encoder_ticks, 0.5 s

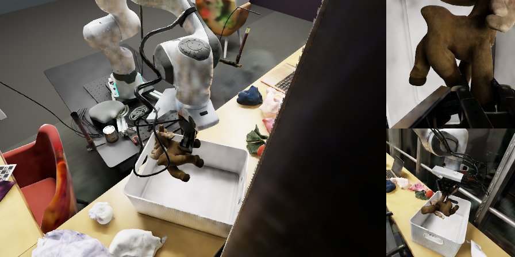R joints 9 18 -15 -109 3 126 -42, 612 -51 257, -2 -3 -100, -58 81 -1, 27. Camera 964 -311 827, -53 41 -74, 61 79 0
2155,2253,1883,809,2081,3477,1573,27

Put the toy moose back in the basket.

2116,2433,1922,799,2154,3674,1507,0
